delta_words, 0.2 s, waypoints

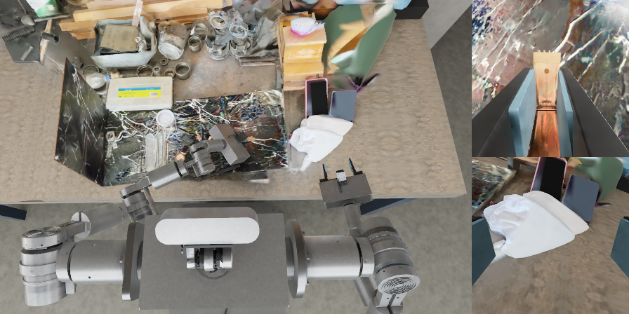R 360 1071 325, -2 37 93, 95 -29 14, 82. L 36 1149 451, 57 74 36, 53 1 -85, 14. Camera 1207, 0 95 32, 100 0 0

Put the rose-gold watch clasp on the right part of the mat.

L right 8 down 17 away 13 cw 2 close 14
